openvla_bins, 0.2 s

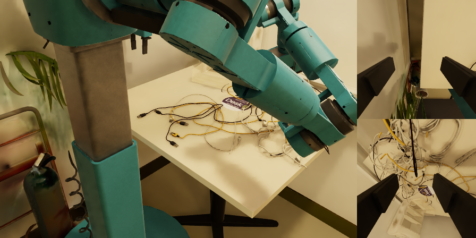R 326 -99 951, 20 61 77, -92 38 -6, 52. L -177 -316 1363, -2 86 51, 70 38 -61, 72. Camera 616, 0 -85 -53

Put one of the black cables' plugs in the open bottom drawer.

127 122 123 128 128 128 195 128 128 128 128 128 128 255
